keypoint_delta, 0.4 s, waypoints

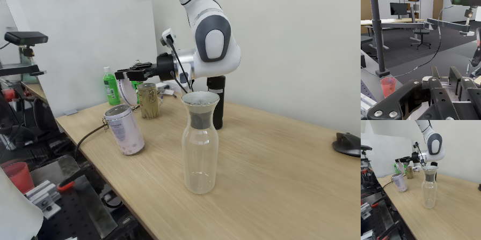R -185 122 556, -100 6 -3, -3 -1 100, 21. Camera 396, -3 46 89, 100 6 0

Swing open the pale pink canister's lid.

R520530491499457550505457508
